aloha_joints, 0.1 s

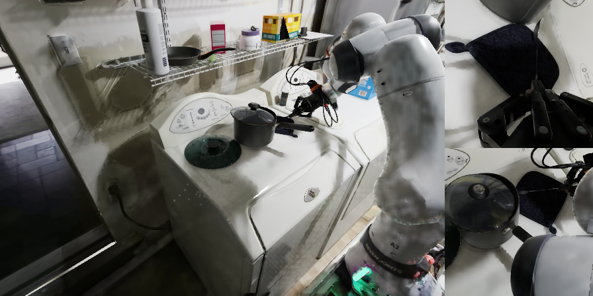R joints -18 42 -33 -94 75 104 10, 602 -347 44, 52 52 -67, 84 -19 50, 3. Camera 2 512 570, 66 -47 -59, -59 -81 -1
[-0.312, 0.731, -0.583, -1.633, 1.303, 1.815, 0.168, 0.04]

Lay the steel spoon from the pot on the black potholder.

[-0.312, 0.736, -0.583, -1.625, 1.297, 1.812, 0.172, 0.03]
